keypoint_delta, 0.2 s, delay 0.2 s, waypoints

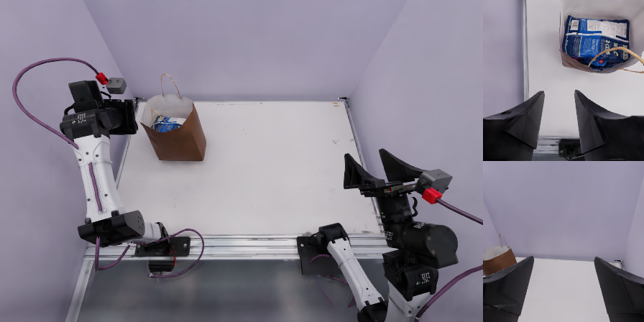R 293 469 279, -18 -36 91, 97 10 23, 89. L -367 621 480, -3 69 72, 100 4 1, 46. Camera 969, 0 87 49, 100 -1 0

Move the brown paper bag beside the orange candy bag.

L478515560513512481522518488
